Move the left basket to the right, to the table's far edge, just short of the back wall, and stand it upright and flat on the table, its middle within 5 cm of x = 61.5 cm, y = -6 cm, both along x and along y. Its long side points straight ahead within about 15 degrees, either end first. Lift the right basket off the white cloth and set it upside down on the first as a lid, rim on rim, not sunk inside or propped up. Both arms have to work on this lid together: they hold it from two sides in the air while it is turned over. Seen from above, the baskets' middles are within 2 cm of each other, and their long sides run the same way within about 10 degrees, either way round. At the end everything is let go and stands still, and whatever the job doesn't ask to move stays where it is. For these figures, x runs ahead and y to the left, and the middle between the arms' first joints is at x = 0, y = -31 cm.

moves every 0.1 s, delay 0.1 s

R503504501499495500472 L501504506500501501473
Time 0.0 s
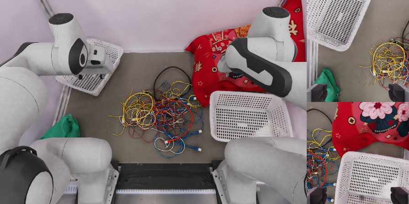C560 R585661372501600502600499503079e586577256 L434662372500600502600500501078e433578257

R506508503499490501472 L502508513500503502473
R514518507498482502488 L503518527500506504488
R519524509497474502509 L504525537500508505509
R525531511495467503500 L506532547501510506500
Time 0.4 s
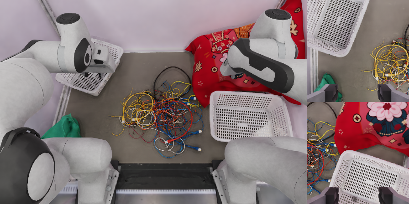C560 R589666374499600499597501525049e588576261 L435667379496600503600504495051e433575266

R527532513495462503500 L507534552501512507500
R529533514495462504500 L506534554501512507500
R528534513495462503500 L505534553501511507500
R526536513495464503500 L503535549501510507500
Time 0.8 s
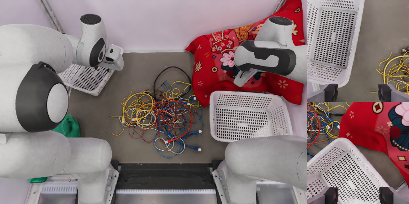C560 R600680378497600491568509573050e592572278 L438682400488599506596513477051e434571296

R525538513495465503500 L505537545501509507500
R521536511496471503500 L504534537501508506500
R518533509497477502500 L503531531501506505500
R511523506499484502500 L501521519500504503500
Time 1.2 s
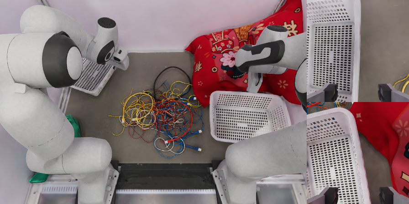C560 R609696382500599483526516595050e592571298 L440697417480598509591522465051e435576320

R507516504499491501500 L500514513
R503506502500496500500 L500505506
R500502501 L499501502
hold
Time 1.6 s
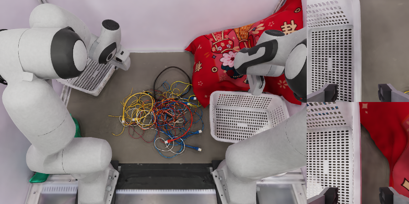C560 R612701384501598482514517597050e592572306 L440702422479597509590523462051e435580327

hold
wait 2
R500504499499500500488 L499504501500501501488
R500508498499500500488 L498508501500501500488
R500517496 L496517502
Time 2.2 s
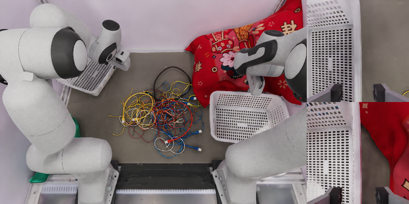C560 R612702383501598482514518597037e591572307 L439703422478597509589524462037e434580328

R499523496500500501506 L494523503
R499524495 L494523504
R499520497 L496520504
R499511498 L497511503
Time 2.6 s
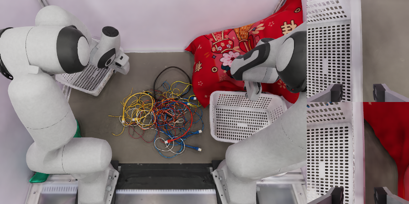C560 R612711381501598481514519597037e590574313 L437711423479597509589523461038e434583334

R499507499 L498507502
R500502500500500500462 L499502502500500500461
R500501501499500500462 L500501501500500500461
R500500501499500500478 L501500501500500500478
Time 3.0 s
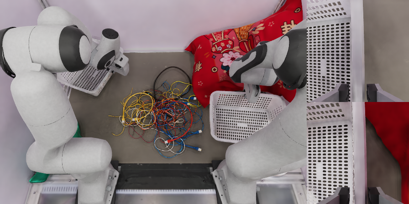C560 R612713381501598481514518597018e590575316 L437714423479597509589523461018e434585336

R500500501500500500486 L501500501500500500487
R499501500500500500486 L500500501500500500487
R499501500500500500486 L500500501500499500487
hold
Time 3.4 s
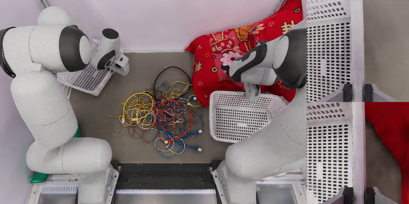C560 R612713381501598481514519597014e590575316 L437714423479597510589523462014e434585336

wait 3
R499496501 L501497500
R497492502499500500490 L502493500
R493482504497500501490 L506485500
R491474506495500501490 L509480501
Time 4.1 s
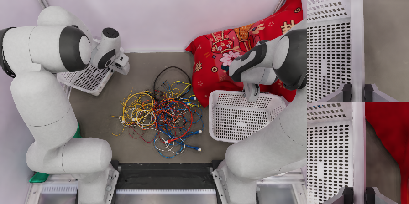C560 R611712381501598480514520597014e590574315 L437712424479597509590523462014e434584335

R487466510495501501490 L518479505500496500490
R485464511495501500490 L524482509500493500490
R480463513497503500490 L533489516500489501490
R478463514497504500490 L536494520500487501490
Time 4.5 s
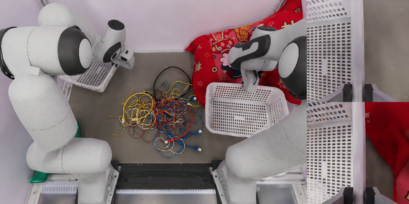C560 R605699386499597474516526595014e590573309 L446705426478597508592523469014e437583333

R474464516498506501490 L540500523499486500490
R473464518499507501490 L540500523499485500490
R472464519500507500490 L537501521499487501490
R473464517499507500490 L535503519500489501490
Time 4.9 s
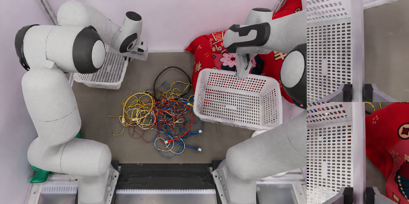C560 R594685393496596473525527593014e589572305 L463705435477597503597524489014e443589340

R476468516499506500490 L527507513500492500490
R480472514499505501490 L520508509500494500490
R486481509499503501490 L510506504500497500490
R491487505499502500490 L506504502
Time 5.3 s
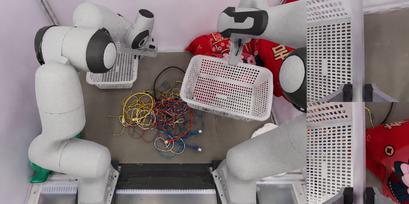C560 R584673400494596474533527591014e587572304 L474708440476597500597524500014e448595346

R497493502
R499496500
R501497499
R501497499
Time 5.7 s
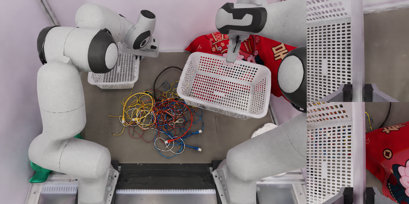C560 R582671401494596473534527590014e587572305 L475709440476597500597524500014e448596347

R501497499
R501497499
R501498499
hold
hold
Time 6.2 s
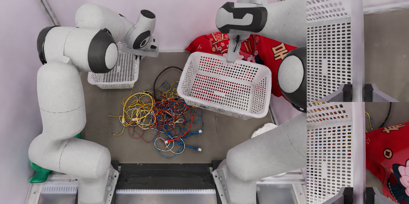C560 R583671401494596473534527590014e587572305 L475709440476597500597524500014e448596347

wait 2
L500503499
L500507499
L500511500500500501490
L501514502
L501511502
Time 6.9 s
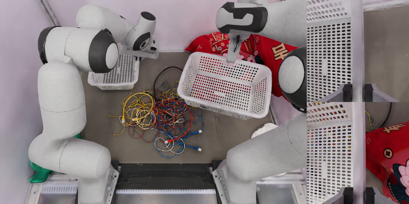C560 R583671401494596473534527590014e587572305 L474711439475597500597525500014e449596347

L501506502501500501490
L500502501
hold
hold
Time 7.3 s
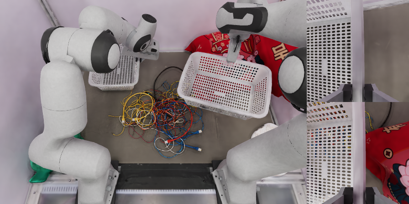C560 R583671401494596473534527590014e587572305 L475714440474597500597526500014e449598348

hold
hold
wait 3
R497499501501501500490 L501500500500500500526
R494498502501503501490 L501499500500500500526
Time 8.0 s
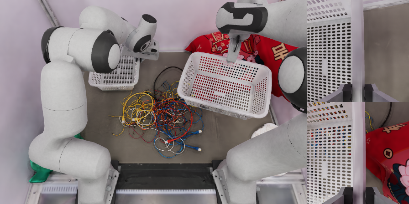C560 R583671401494596473534527590014e587572305 L475714440474597501597526500015e450598348

R488496503501506501490 L501492500500499499523
R484495505501508502490 L501485499500497498500
R479492507502510502490 L497475496500490494500
R477492507503511502490 L492472492501484490500
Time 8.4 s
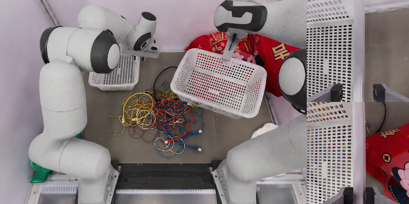C560 R578669402490597476542526587014e587572304 L475710440477597500597523505038e448596347

R476491507503511501490 L482472488501475483500
R476492507502512502490 L476475485501467479500
R476492507502512502490 L473477484499463476500
R477492508503512502490 L475477483497462475500
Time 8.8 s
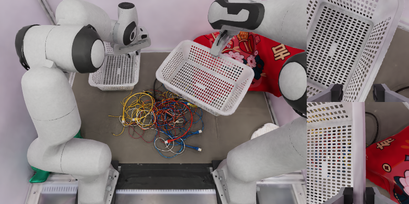C560 R568665405484597482556524579014e586571303 L467698436503600497589499546038e441587339

R476492507503511502490 L480477483492462475500
R476492507502511502490 L481477483489463475500
R477493506502512502490 L484476484485465475500
R476493507503513502490 L484476483482465475500
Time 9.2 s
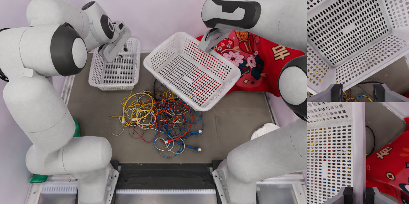C560 R558662408480597489569522569014e585571302 L458689430540591497543484589038e433581330

R475496504503513502490 L486475482478468475500
R476498502503513502490 L488475483476469475500
R476499501503514502490 L491475483472472476500
R476499501504515503490 L492475483470475476500
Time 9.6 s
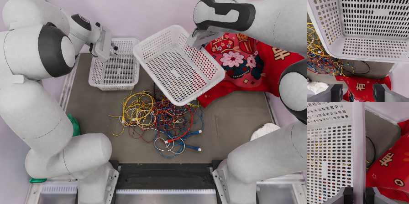C560 R548660410476597497581521555014e585571300 L451679424572569498492512599038e427579325

R475500500503515503490 L494474483467479475500
R476501500503515502490 L495474483466481475500
R476501501503515502490 L498475482464485476500
R476500501504515502490 L500475483463488476500
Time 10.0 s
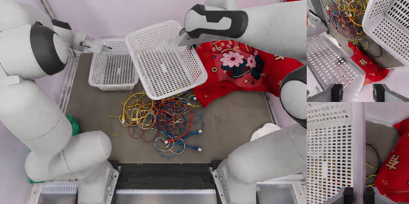C560 R538660410473596508590522537014e584571298 L449668417593536497477565573038e423579324

R476500500504515502490 L501478485466492478500
R476500501504515502490 L501481487471494480500
R479500501503513502490 L502486491480496486500
R482501501502511501490 L502490494487498491500
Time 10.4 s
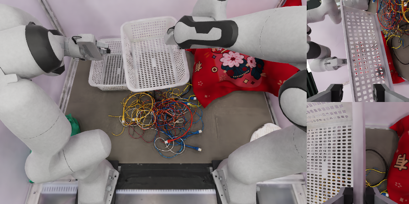C560 R528660410473595519596524517014e582571297 L449660411600505499495595532038e420579324

R489501502502508501490 L501495497494500497500
R492501502502505500490 L500497498
R497501501
R498500501 L500499498
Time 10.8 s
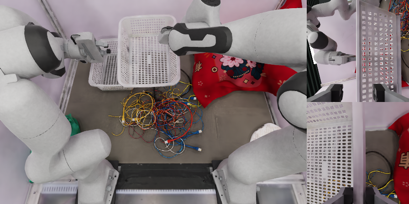C560 R524660410474594524597524509014e581571298 L449658410600500500500597524038e420579324

L500499498
R500500502 L500499498
hold
hold
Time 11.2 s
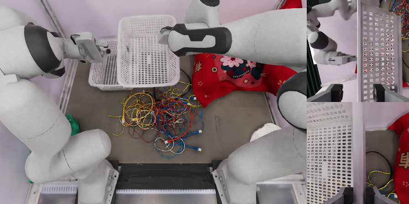C560 R524660410475594524597524508014e581571298 L449658410600500500500597524038e420579324

hold
hold
hold
hold
